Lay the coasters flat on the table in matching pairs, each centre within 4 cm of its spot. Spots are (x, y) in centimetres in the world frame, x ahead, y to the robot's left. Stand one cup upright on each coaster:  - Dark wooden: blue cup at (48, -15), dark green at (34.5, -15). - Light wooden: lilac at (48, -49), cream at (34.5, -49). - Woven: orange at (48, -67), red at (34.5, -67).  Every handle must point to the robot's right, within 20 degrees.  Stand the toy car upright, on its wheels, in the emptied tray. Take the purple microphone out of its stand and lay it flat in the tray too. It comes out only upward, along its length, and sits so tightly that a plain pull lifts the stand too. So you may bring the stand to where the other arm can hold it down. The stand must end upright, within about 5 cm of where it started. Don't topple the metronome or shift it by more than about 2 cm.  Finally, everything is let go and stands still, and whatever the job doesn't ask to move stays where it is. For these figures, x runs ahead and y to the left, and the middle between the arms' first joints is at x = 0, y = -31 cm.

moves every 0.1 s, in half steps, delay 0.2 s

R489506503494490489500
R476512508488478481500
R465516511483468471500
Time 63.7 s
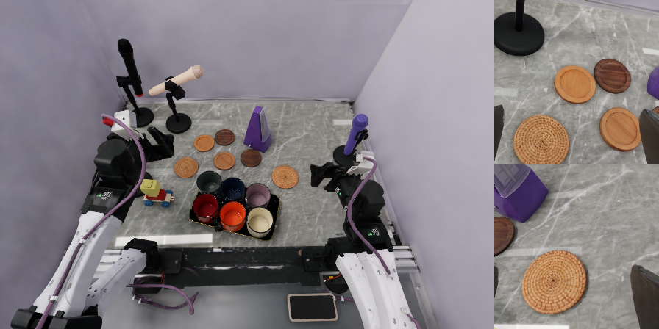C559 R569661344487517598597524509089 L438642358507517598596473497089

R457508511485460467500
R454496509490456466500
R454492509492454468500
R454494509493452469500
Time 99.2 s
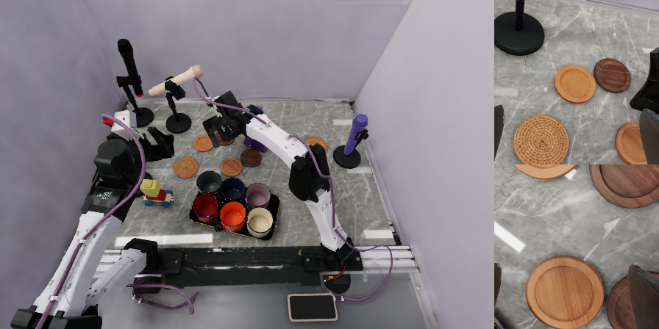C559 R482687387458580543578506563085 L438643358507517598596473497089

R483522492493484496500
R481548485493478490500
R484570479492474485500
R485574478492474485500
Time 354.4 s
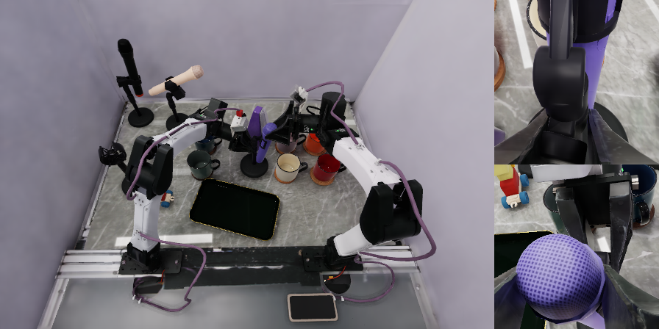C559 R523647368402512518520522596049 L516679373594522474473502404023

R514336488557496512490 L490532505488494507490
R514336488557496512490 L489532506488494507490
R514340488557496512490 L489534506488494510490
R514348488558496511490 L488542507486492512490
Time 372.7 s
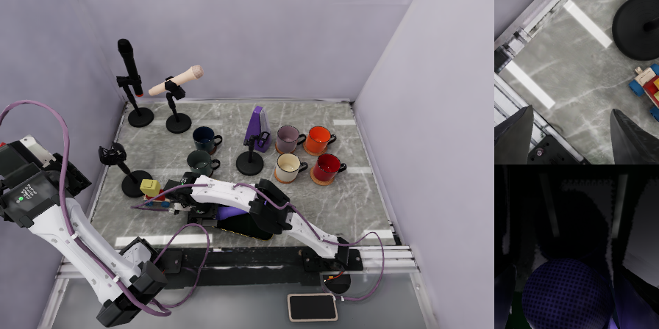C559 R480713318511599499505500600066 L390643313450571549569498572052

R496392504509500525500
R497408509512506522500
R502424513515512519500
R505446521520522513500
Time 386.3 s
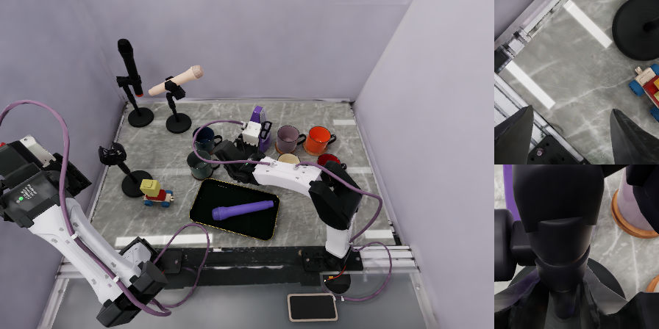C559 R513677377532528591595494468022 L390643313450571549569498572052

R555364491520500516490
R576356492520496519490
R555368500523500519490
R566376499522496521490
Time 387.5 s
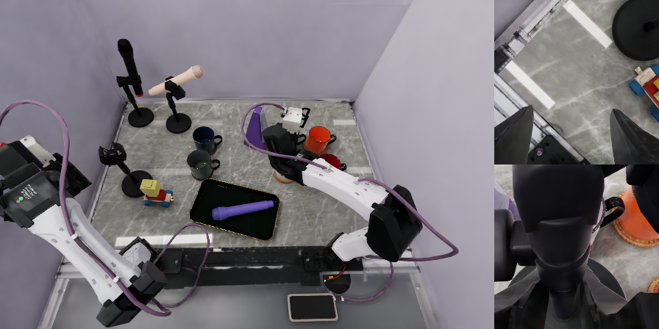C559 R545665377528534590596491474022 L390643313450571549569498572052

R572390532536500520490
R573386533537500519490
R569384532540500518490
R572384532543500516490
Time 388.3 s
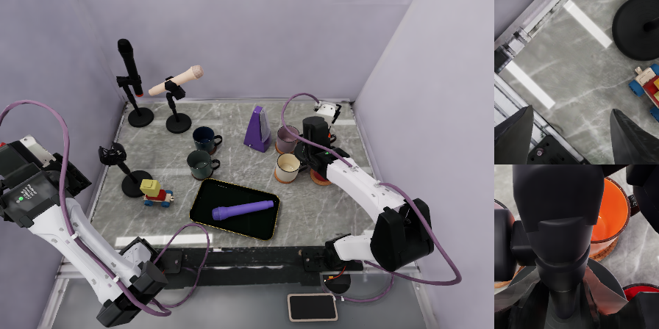C559 R572668382532540586595490469022 L390643313450571549569498572052

R566372532550496508490
R570370530551496507490
R573372530552494503490
R570374530552494503490
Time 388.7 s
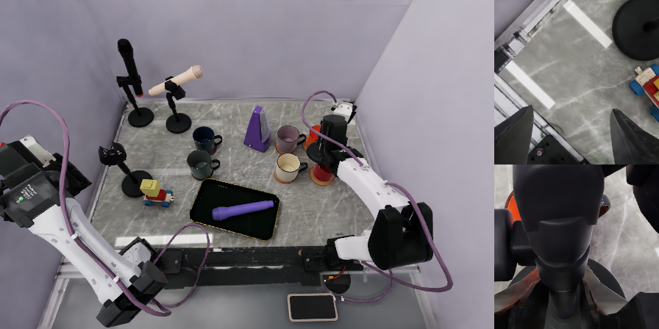C559 R585670384533542584594492467022 L390643313450571549569498572052

R573378527551492498490
R574384526549490497490
R569388526549486494490
R569398526546482491490
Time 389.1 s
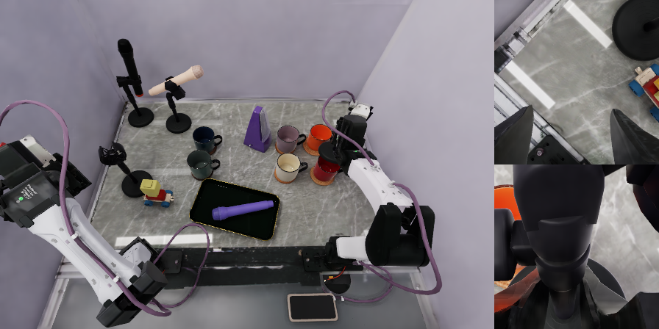C559 R598670384533542585594496465022 L390643313450571549569498572052

R567410527545476490490
R559416531542474490490
R555436532541464489490
R545454531538456486490
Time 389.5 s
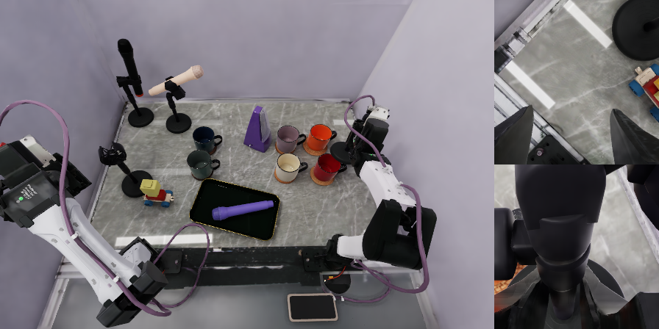C559 R611672384529539587595501468022 L390643313450571549569498572052

R526476530535448486490
R512478534539444487490
R491438541548448484490
R483424550555452483490
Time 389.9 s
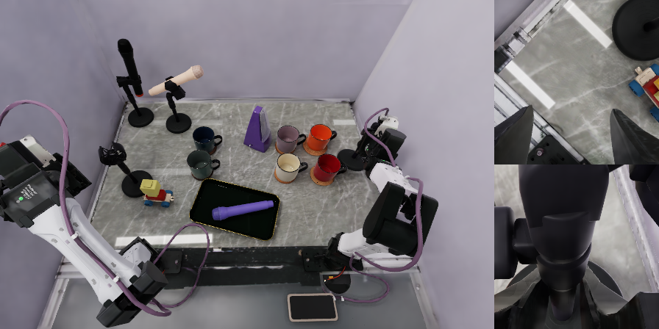C559 R619687382516546587598506479022 L390643313450571549569498572052

R482424549555458480490
R484444543550464481490
R487446534543470483490
R491458524535478486490
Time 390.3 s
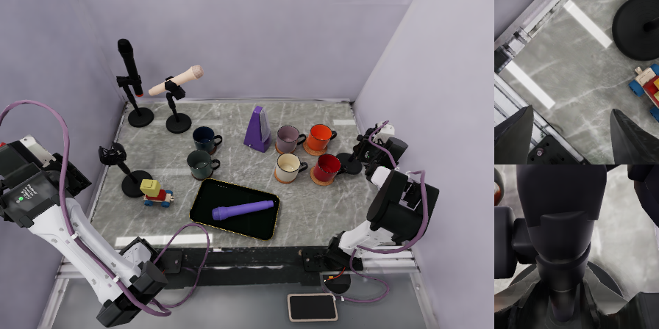C559 R618691385502537593600508495022 L390643313450571549569498572052

R491468516528484488490
R491476513524488489490
R493482510518490492490
R493484507514492494490
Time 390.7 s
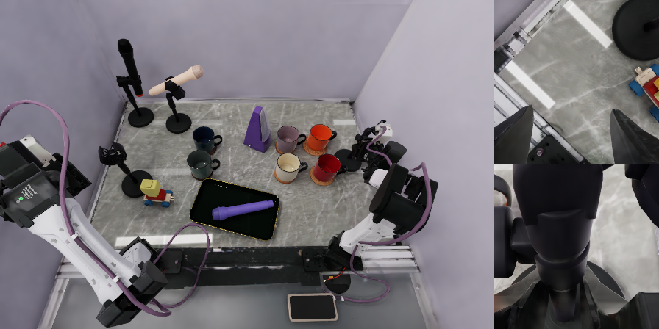C559 R618691387497528596600504502022 L390643313450571549569498572052

R493490504513492495490
R492496503508494497490
R492500500508494497490
R492498500506494500490
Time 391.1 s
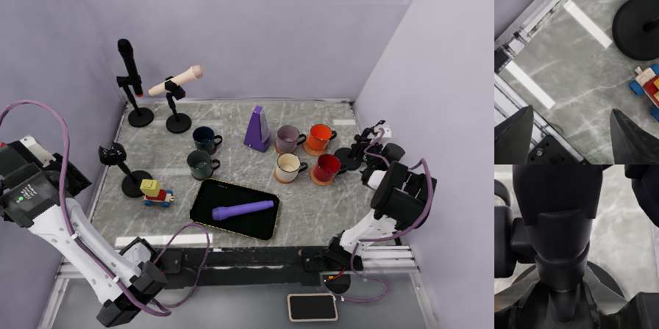C559 R618692388496525597600502503022 L390643313450571549569498572052

R491502497504496498490
R491506497
R491504495
R491504495
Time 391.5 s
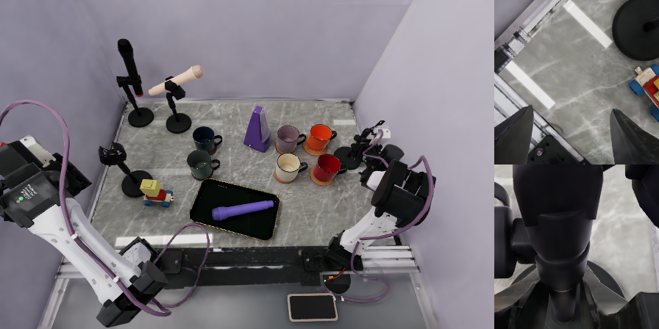C559 R618692389496522597600501504022 L390643313450571549569498572052

R490504493
R489504495
R490502496
R491504495
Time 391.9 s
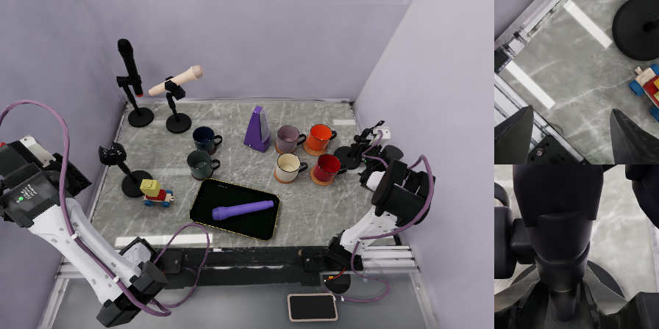C559 R618692389496522598600500504022 L390643313450571549569498572052

R491504495
R493504496
R493502496
R494502497
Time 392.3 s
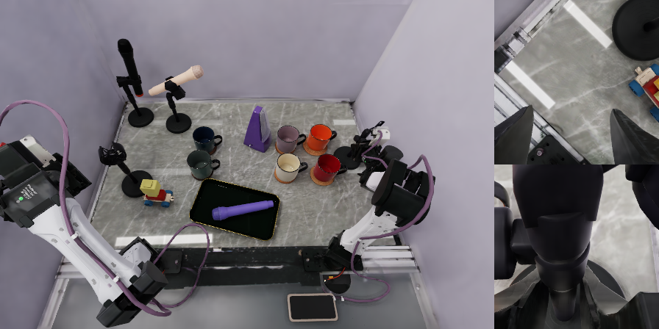C559 R618692388496521598600500504022 L390643313450571549569498572052

R494502497
R494502497
R494502497
R494502497
R494502497
R494502497
R497502497
R497502497
R497502497
R496502499
R496502499
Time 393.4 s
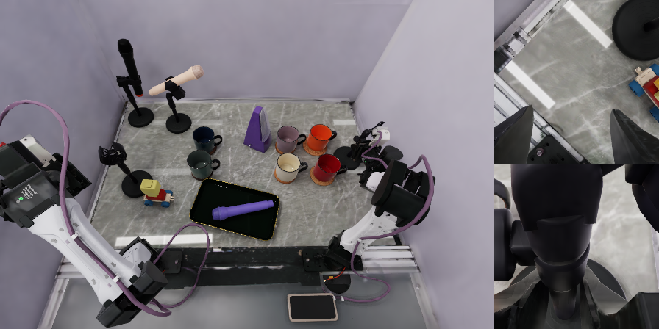C559 R618693388496522598600500504022 L390643313450571549569498572052

hold
R499502499500498503531 L519516504501514501537
R497500500500498503531 L537532507501528501537
R497500500500498503528 L553550511503540503527
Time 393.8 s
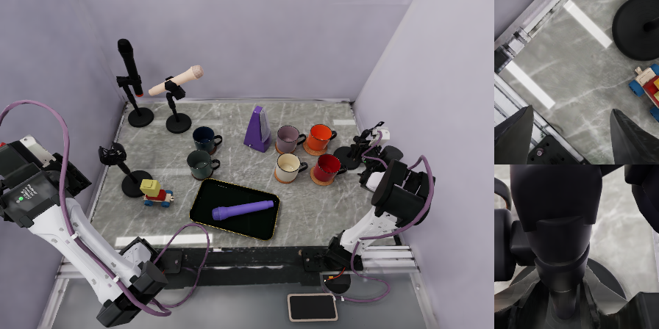C559 R617693388496522597600500505023 L390643313450571549569498572061

R510482510507504496500 L563556515504550504500
R518464498512506490500 L562558522506554505500
R521458481512506490500 L559558528509554505500
R521446454512506490500 L552556529506552503500
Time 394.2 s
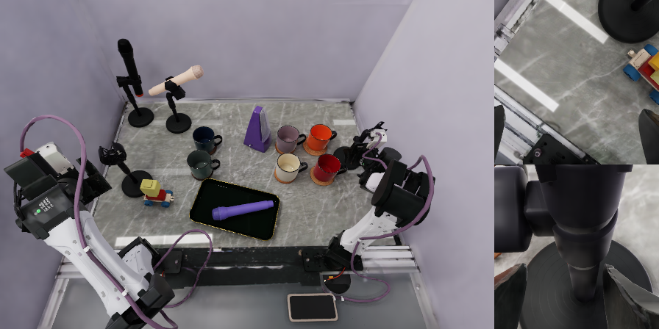C559 R614697386491527596600506507052 L398651313459570559581499559088

R523432434514504488500 L549548527506548503500
R519430433511502488500 L542534523507542504500
R511450459510500490500 L547534517506544503500
R506474481505498491500 L551538512506548500500
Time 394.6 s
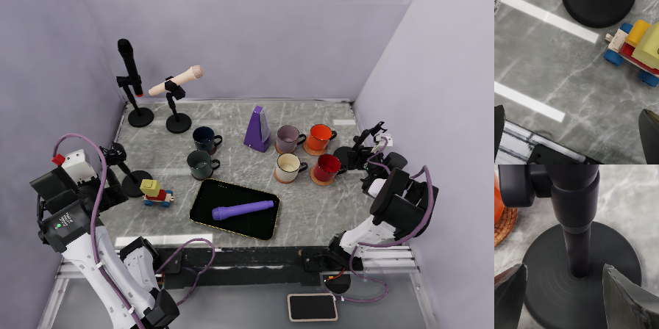C559 R617690377494524597600506504052 L406659316472568567592499540088

R503496497501498493500 L558544511506552500500
R507500498501500493500 L564546511506556500500
R508496500503502491500 L550534511504544498500
R510494501503502491500 L543530516504540498500
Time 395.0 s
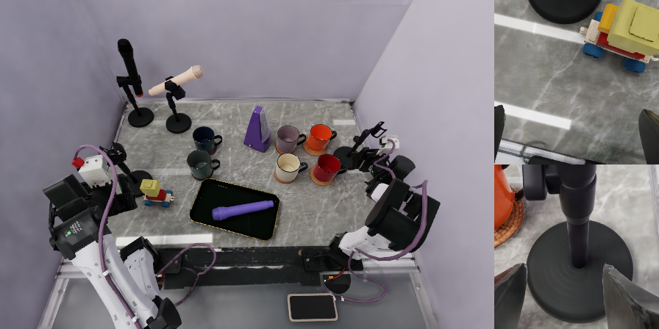C559 R616688375493523597600505506052 L412664316485567573598499521088

R510494501503502491500 L536530517504534498500
R511492502504502493500 L535534519504532498500
R510492501503502494500 L529530519504526498500
R509492503 L519522521504518498500
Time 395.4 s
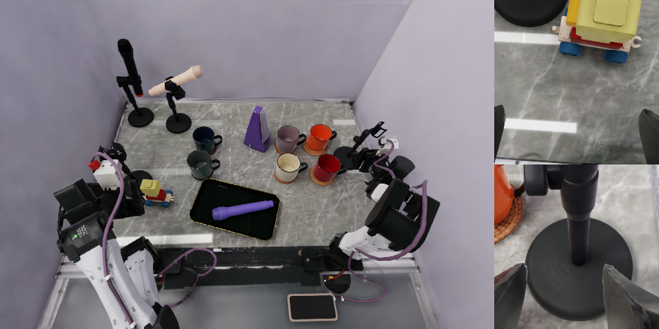C559 R616688374493523597600503506052 L418669317497566575600499505088

R506492503 L513520521504514498500
R504492504 L511520521504510498500
R504492504 L509520520503508497500
R503492503 L509520520503506497500
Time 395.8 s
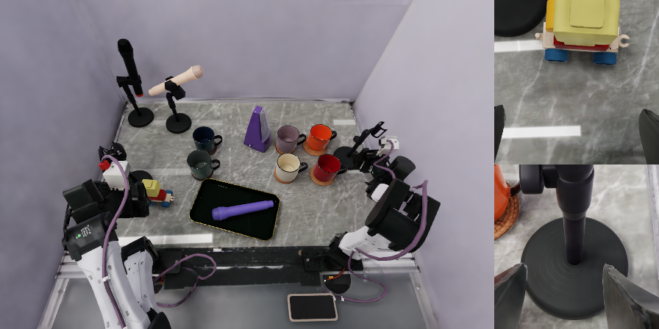C559 R617688374494523597600502506052 L420671320502566576600500498088

R503492503 L506518517
R502494504 L503516511
R500494503 L499512507
R500494503 L499510504
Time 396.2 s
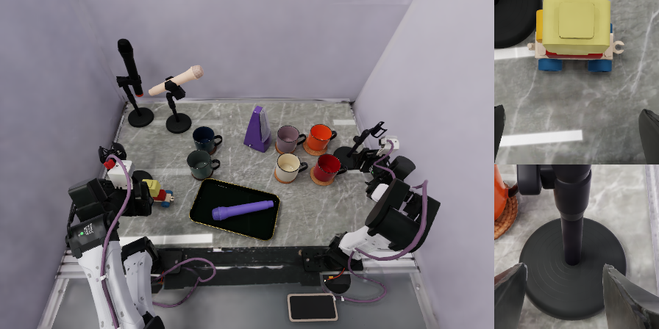C559 R617688374494523597600502505052 L421673322505565576600499494088

R500494503 L500510503
R500496503 L501510501
R500496503 L500512500
R500496503 L500510500
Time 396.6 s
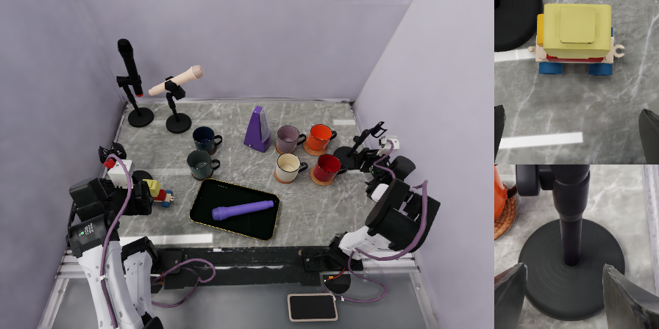C559 R617688374495523597600502505052 L421673322504564577600499495088

R500496503 L500506500
R500496503
R500496503
R499496501
